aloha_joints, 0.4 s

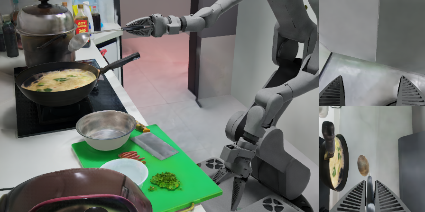R joints -122 -32 23 -144 -51 -21 -20, 417 -408 326, 99 -13 5, -5 0 100, 18. L joints 68 1 1 -102 0 54 0, 430 232 -168, 49 0 -87, -2 -100 -2, 119. Base. Camera 1274 1047 785, -51 -74 -44, -82 57 0
[1.191, 0.016, 0.012, -1.780, 0.008, 0.944, -0.005, 0.99, -2.126, -0.552, 0.394, -2.506, -0.896, -0.358, -0.351, 0.15, 0.000, 0.000, 0.000]

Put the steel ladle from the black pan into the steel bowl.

[1.191, 0.016, 0.012, -1.780, 0.008, 0.944, -0.005, 0.99, -2.089, -0.563, 0.282, -2.552, -0.991, -0.452, -0.298, 0.00, 0.000, 0.000, 0.000]
